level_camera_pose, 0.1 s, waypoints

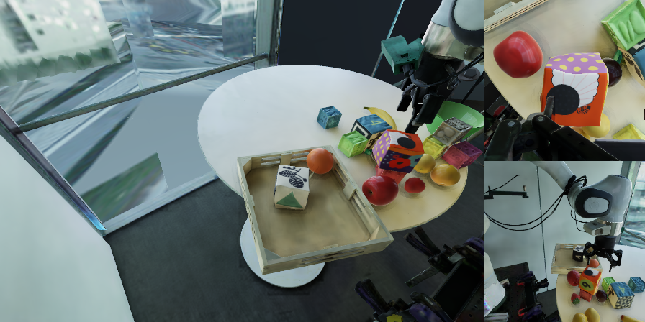R 401 345 466, 3 100 -3, 24 2 97, 87. Camera 518, 0 72 69, 100 0 0
R600586366503600497524502597087

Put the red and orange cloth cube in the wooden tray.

R602585359500600500530500595088
